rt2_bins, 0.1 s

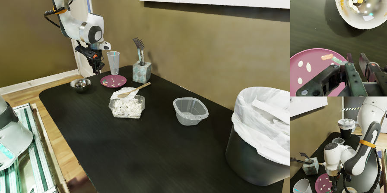R 471 375 106, -6 17 -98, -32 93 18, 18. Camera 137 -496 519, 56 61 -56, 76 -65 5

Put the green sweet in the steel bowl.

0 137 128 123 131 129 134 204
